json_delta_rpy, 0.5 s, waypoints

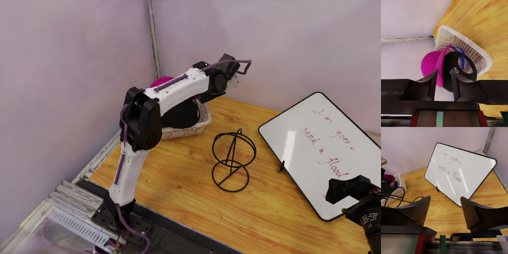R 262 -278 236, 98 6 -21, 0 -96 -29, 85. L 503 242 220, 64 42 -64, -35 -58 -73, 34. Camera -121 -4 732, 62 28 -73, 41 -91 -1

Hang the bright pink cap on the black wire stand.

{"right": {"position": {"x": 0.0, "y": 0.0, "z": 0.2}}, "left": {"position": {"x": 10.5, "y": -0.9, "z": -0.9}, "rotation": {"roll": 8.1, "pitch": 0.3, "yaw": -1.0}, "grip": 0.41}}
